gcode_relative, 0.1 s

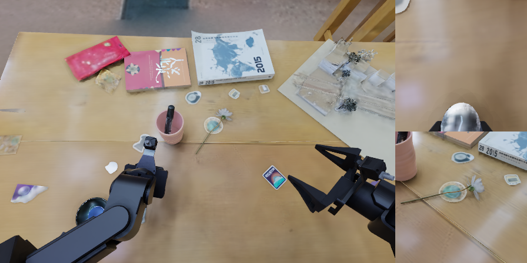R 378 -150 198, 69 59 -42, 65 -76 -1, 98. L 391 206 50, 33 -6 -94, -20 -98 -1, 22. Camera 303 104 617, 35 -4 -94, -4 -100 3

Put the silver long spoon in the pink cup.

T1 G91 G1 X0.0 Y0.0 Z0.0 A0.0 B0.0 C0.0 S100.0
T2 G91 G1 X13.6 Y-6.2 Z19.7 A-0.9 B-4.1 C-0.3 S12.0
